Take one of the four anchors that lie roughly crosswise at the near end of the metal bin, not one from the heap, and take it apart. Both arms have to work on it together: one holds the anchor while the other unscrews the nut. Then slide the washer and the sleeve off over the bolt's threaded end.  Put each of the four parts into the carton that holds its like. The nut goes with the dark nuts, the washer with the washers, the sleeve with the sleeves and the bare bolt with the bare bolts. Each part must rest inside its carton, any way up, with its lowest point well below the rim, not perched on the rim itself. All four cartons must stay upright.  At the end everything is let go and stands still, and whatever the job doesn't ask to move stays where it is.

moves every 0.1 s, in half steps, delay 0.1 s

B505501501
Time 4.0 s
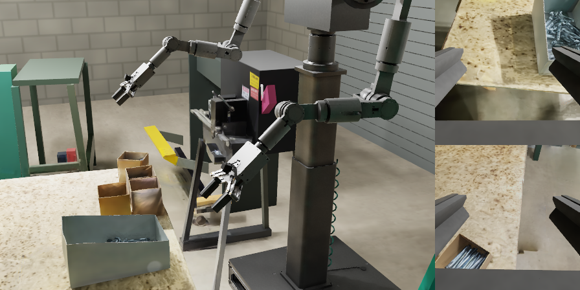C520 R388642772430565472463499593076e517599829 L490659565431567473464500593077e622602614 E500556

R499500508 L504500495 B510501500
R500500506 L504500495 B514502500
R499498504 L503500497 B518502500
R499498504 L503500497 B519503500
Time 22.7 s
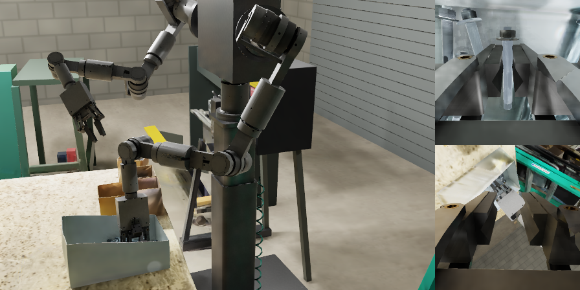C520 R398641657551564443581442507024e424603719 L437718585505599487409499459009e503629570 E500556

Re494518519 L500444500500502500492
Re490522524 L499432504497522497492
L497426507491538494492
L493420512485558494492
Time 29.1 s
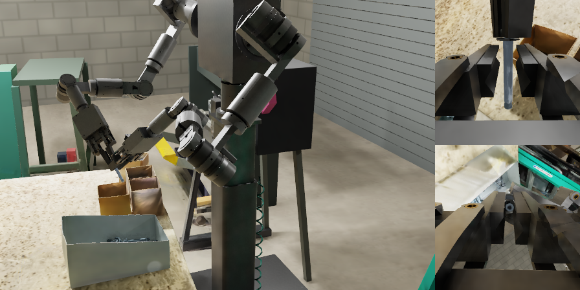C520 R411658644552564443582444511007e426618735 L412661640436569533561520577018e485606537 E500556

hold
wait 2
L504508495
L509514489
L518526481
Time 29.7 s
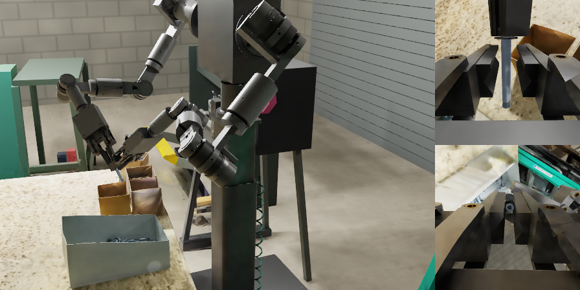C520 R411658644552564443582444511007e426618735 L413662640436569533561520577018e486607537 E500556

L523536475
L525538471e552524482
L525536471e555524481
L522532478
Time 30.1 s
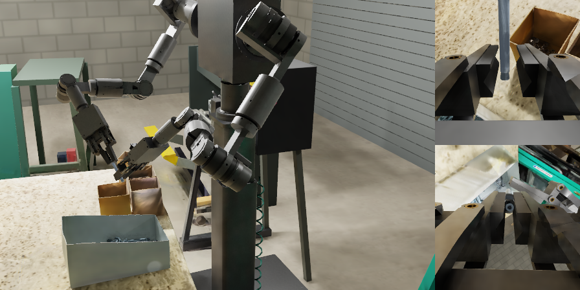C520 R411658644552564443582444511007e426618735 L418669635436569534561520576018e494609533 E500556

L515524484
L507512492
L501504498
hold
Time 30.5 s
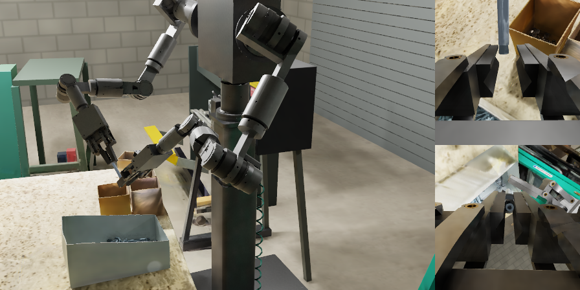C520 R411658644552564443582444511007e426618735 L420673632436569534561520577018e499611530 E500556

hold
L500502496
L499502493
L499500497500500500482
L500500500500500500482
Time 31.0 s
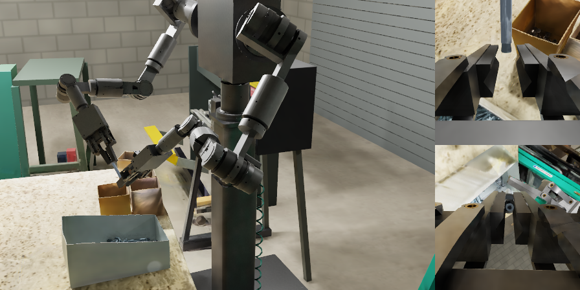C520 R411658644552564443582444511007e426618735 L420673632436569534561520576014e499610530 E500556

L500502500500500500491
L498502499500500500492
L500502500500500500492
L500500500500500500492
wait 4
R500502500489488511493
R500502500480476522493
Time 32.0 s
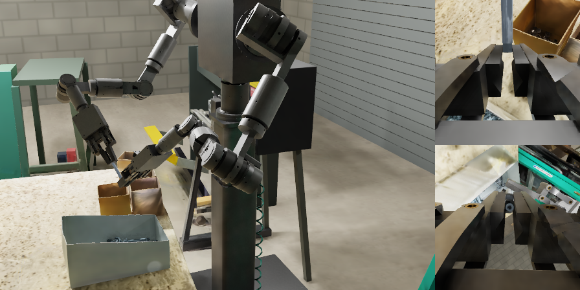C520 R411658644552564443583446514007e425618735 L420673632436569534561520576009e499610530 E500556

R499500502468460537493
R499500502457446547493
R499502502455444549494
R497500501455444549494e473508530
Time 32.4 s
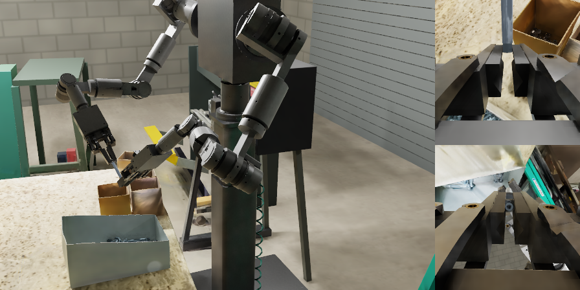C520 R410658644551564443583482553007e423619738 L420672632436569534561520576009e499610530 E500556

R497500501456444551494e472506527
R497500501456444551494
R499500502456444549494
R499500504456444549494
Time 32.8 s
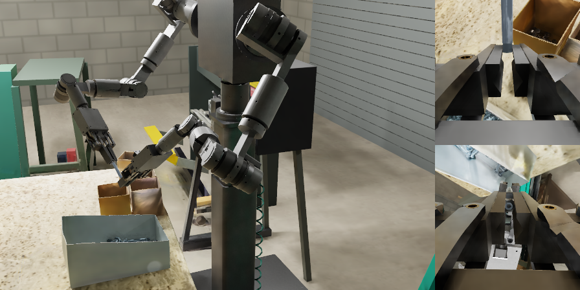C520 R410658644551564443548534581006e418620744 L420673632436569534562519576009e499610530 E500556

R499500504454442550494
R497500503454442550494
R497500503456444549494
R499500504456444549494
